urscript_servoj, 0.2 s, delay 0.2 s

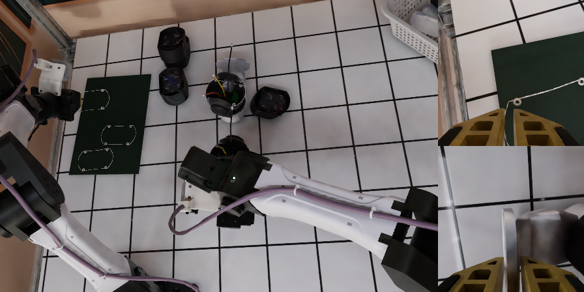R joints 68 122 103 -56 -2 -25, 181 132 82, 7 25 -97, 100 3 8, 12. L joints 37 117 82 -23 24 39, 441 546 71, 64 -4 -77, -16 -98 -8, 4. Camera -10 -20 877, 36 22 -91, 8 -98 -20
servoj([1.1801, 2.1264, 1.7900, -0.9699, -0.0300, -0.4343]) # right
rq_move(223) # right
servoj([0.6443, 2.0399, 1.4395, -0.3969, 0.4237, 0.6887]) # left
rq_move(245) # left

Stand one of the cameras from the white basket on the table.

servoj([1.1854, 2.1338, 1.7786, -0.9893, 0.0103, -0.4271]) # right
rq_move(255) # right
rq_move(255) # left
